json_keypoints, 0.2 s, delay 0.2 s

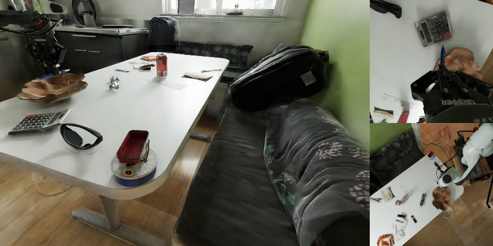R 443 235 138, 0 -2 -100, -53 84 -2, 10. Camera 263 -508 317, 66 55 -51, 65 -76 3
{"arm": {"points": [442.6, 237.3, 257.7, 450.8, 222.3, 137.9, 434.6, 247.9, 137.4]}}

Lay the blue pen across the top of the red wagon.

{"arm": {"points": [435.7, 159.1, 262.6, 438.9, 149.5, 142.6, 433.0, 168.7, 142.5]}}
